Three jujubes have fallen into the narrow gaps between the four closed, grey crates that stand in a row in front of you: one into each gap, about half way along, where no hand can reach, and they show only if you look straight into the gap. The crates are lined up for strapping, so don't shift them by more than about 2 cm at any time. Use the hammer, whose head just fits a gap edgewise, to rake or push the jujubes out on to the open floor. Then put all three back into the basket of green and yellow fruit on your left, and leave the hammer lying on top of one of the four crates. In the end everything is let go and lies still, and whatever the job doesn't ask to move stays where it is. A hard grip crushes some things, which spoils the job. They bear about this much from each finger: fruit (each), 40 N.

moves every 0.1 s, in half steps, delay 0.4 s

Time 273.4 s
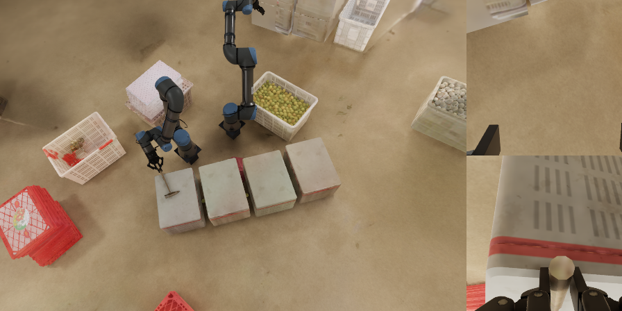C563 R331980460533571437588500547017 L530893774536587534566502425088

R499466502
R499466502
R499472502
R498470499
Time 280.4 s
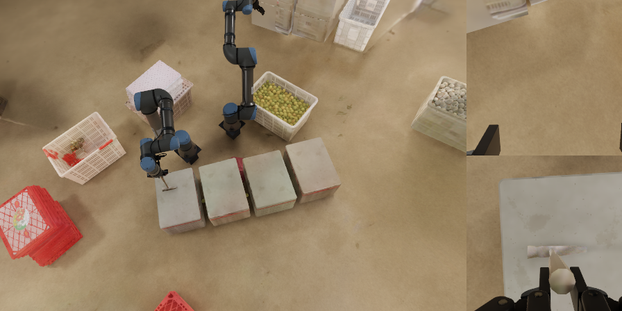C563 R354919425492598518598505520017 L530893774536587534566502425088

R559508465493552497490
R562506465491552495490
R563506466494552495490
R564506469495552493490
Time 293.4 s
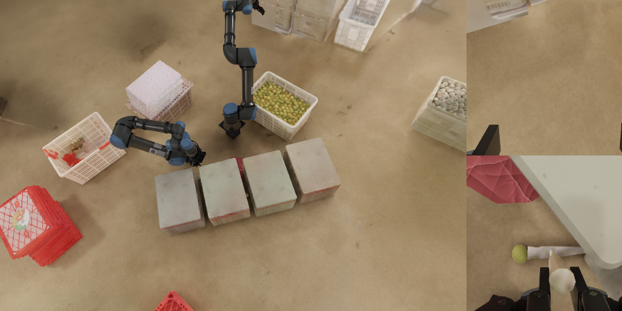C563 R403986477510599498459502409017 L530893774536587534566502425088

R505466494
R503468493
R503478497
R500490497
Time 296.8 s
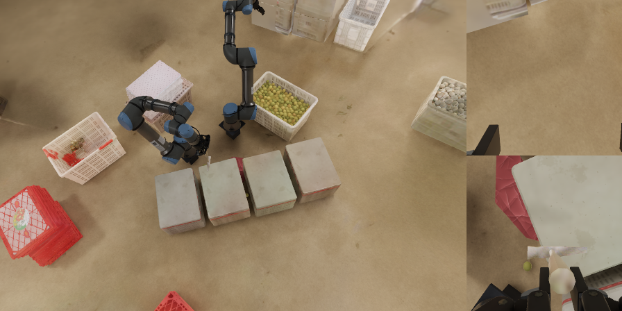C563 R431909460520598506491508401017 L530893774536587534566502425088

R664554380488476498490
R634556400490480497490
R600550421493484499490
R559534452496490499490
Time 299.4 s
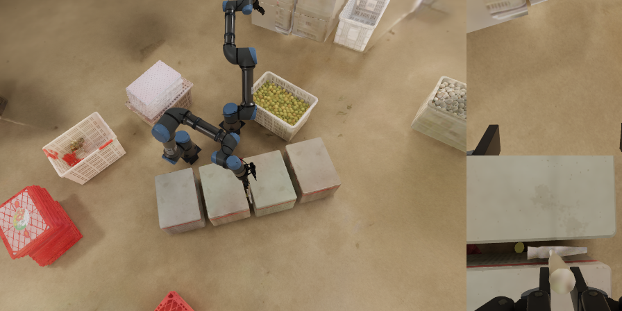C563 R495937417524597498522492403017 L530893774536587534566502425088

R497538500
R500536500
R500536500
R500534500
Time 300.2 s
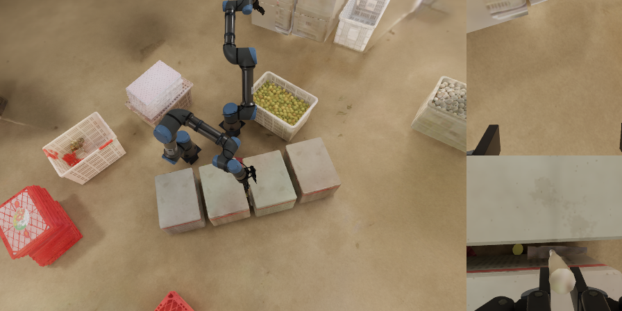C563 R495949417524597498522492403017 L530893774536587534566502425088

R499536502
R497538500
R498536499
R498536499
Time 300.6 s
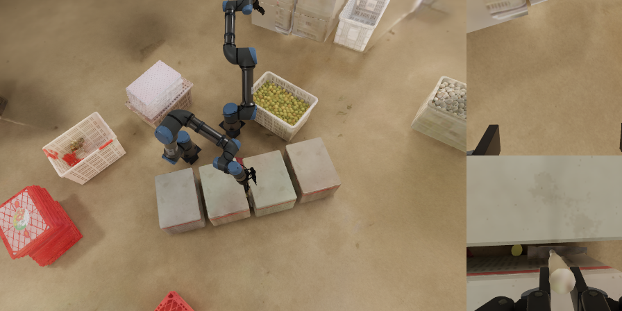C563 R495955417524597498522492403017 L530893774536587534566502425088

R500534500502502501490
R499536502502504501490
R499536502
R497538500499506502490
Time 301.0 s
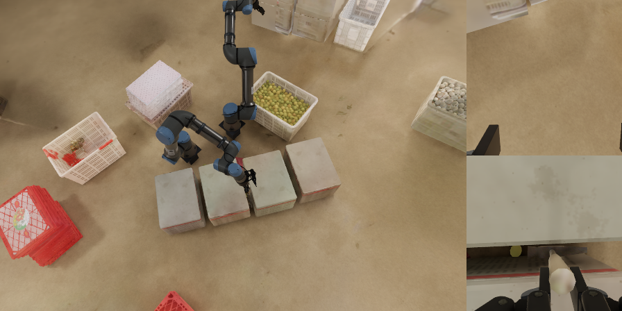C563 R495961416524597498522492403017 L530893774536587534566502425088

R497534500
R499534502499506502490
R499534502
R500538500500504503490
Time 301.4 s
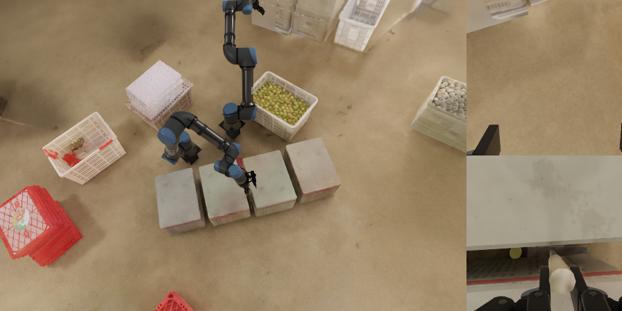C563 R495966416524597498520493402017 L530893774536587534566502425088

R500538500500504503490
R499534502500506503490
R497534503
R497534503
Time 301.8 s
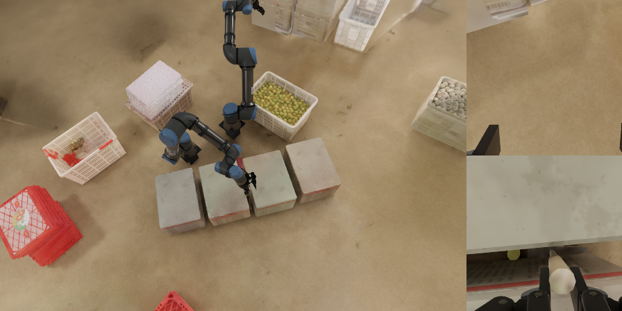C563 R495971416523597496517492402017 L530893774536587534566502425088

R499538504500502500490
R499536504
R498532506502504501490
R496528512
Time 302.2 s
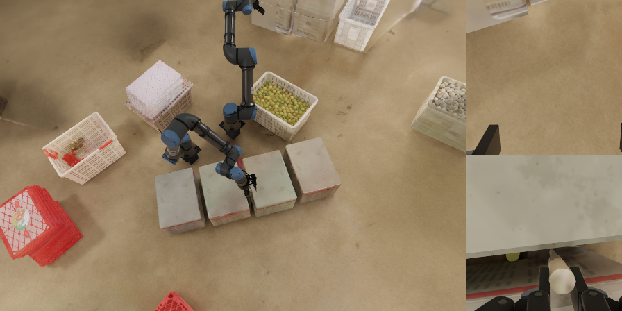C563 R495978416522597496515492401017 L530893774536587534566502425088

R494524521
R492516529
R492508532
R492500535500500497490
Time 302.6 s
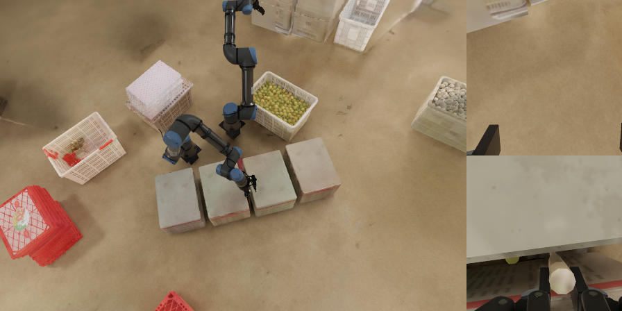C563 R495983416522597495514492401017 L530893774536587534566502425088

R492498535
R491498534
R492498532
R492498532500502497490
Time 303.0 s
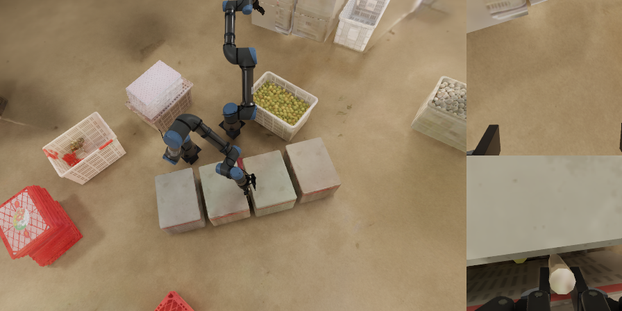C563 R494986421522598496513493401017 L530893774536587534566502425088

R492498532
R492498532
R492500532501500498490
R492498535
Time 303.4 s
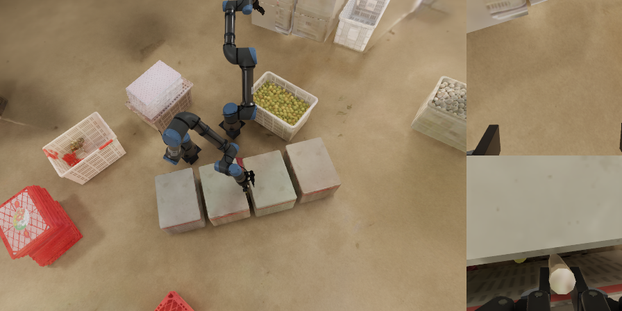C563 R493986427523597496513493401017 L530893774536587534566502425088

R492498535501500496490
R492498535
R491500534
R492500535501502498490
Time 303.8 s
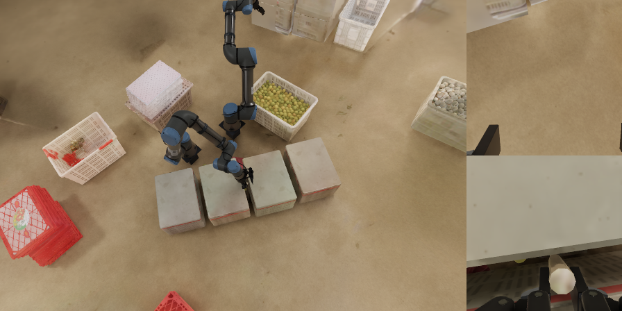C563 R492986432524597496512493401017 L530893774536587534566502425088

R492500532
R492498532
R491498534
R491498534
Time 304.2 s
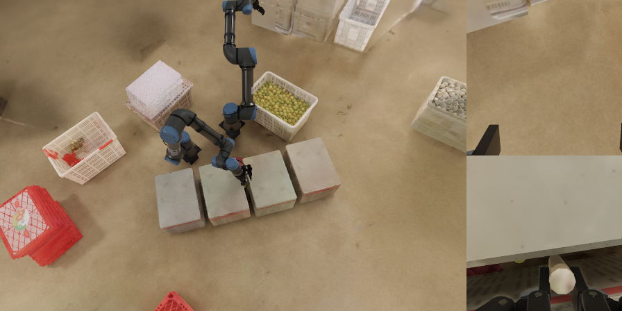C563 R490986438526597496512493401017 L530893774536587534566502425088

R491500534
R491500534
R491500534
R492498532
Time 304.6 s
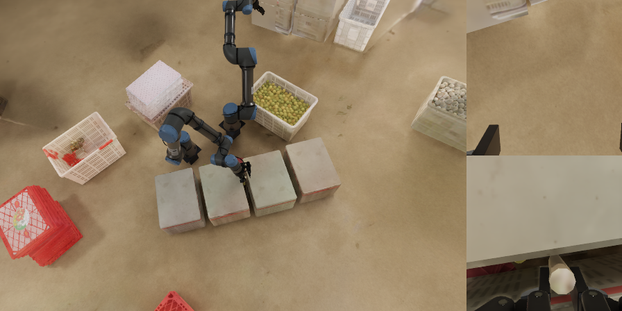C563 R489986444526596496511493401017 L530893774536587534566502425088

R494498526
R493498528
R492500529
R491500534
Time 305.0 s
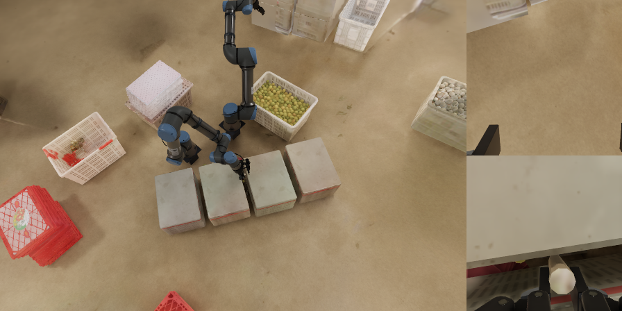C563 R488986449526596496511493401017 L530893774536587534566502425088

R492500532
R491498534
R491498534
R491500534
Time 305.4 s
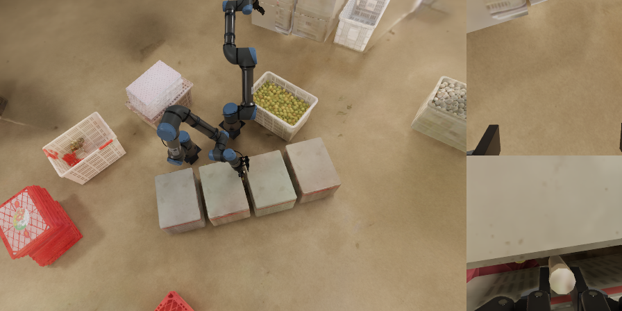C563 R486986455526596496511493401017 L530893774536587534566502425088

R493500525
R491500527
R493498528
R491500534
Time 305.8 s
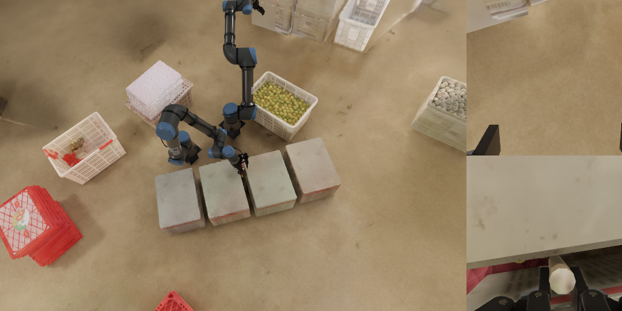C563 R485986461526596496511493401017 L530893774536587534566502425088

R492500532
R491500534
R491500534
R491500534
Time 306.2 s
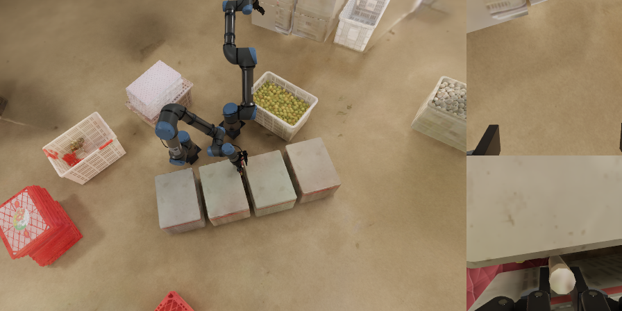C563 R484986465526596496511493401017 L530893774536587534566502425088

R491500527
R493500525
R491500527500500497490
R491500534
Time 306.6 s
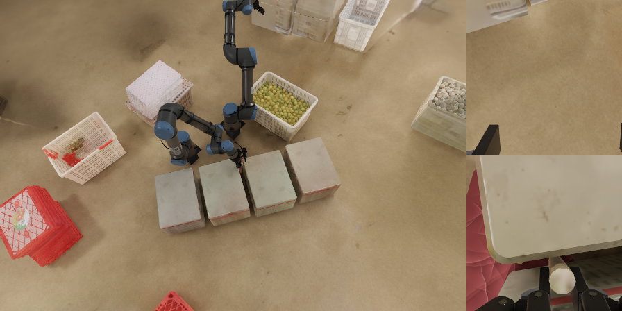C563 R483986471526596496511493401017 L530893774536587534566502425088

R491500534
R491500534501500498490
R491500534
R491500534501500496490
